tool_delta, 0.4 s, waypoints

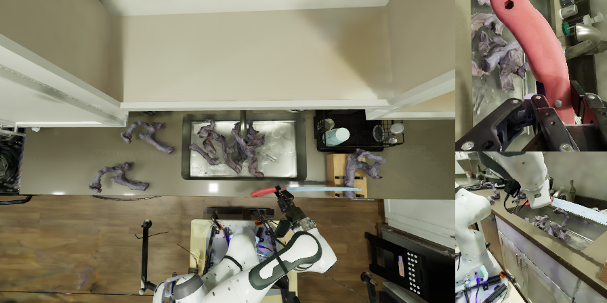R 176 944 -90, -42 54 73, 4 -79 61, 31. Camera 1150, -6 99 10, 100 6 0

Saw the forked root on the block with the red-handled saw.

R563502528535495515469
